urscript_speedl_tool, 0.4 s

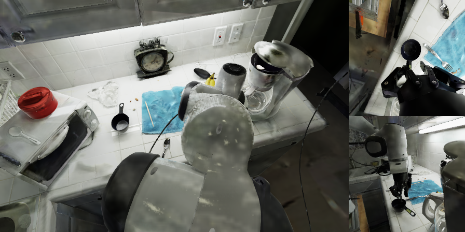R 166 725 433, -1 100 1, -70 -2 71, 40. Camera 817, -1 83 56, 100 2 0

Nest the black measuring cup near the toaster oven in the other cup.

speedl(in_tool([-0.022, -0.011, 0.008, 0.00, 0.00, 0.05]), a=5)
rq_move(132)
